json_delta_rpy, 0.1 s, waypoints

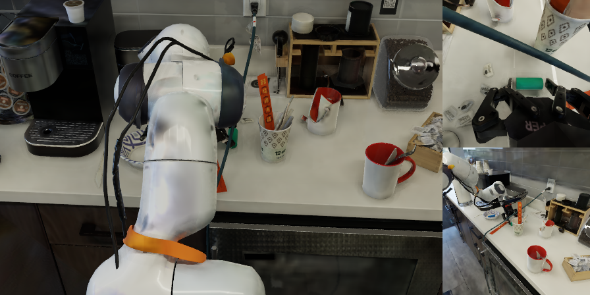R 707 -14 22, 1 -62 -79, -100 -5 2, 80. Camera -465 -130 901, 78 10 -62, 11 -99 -2

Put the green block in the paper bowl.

{"arm": {"position": {"x": -1.2, "y": 1.0, "z": -3.7}, "rotation": {"roll": 0.9, "pitch": -1.1, "yaw": 0.2}, "grip": 0.40}}
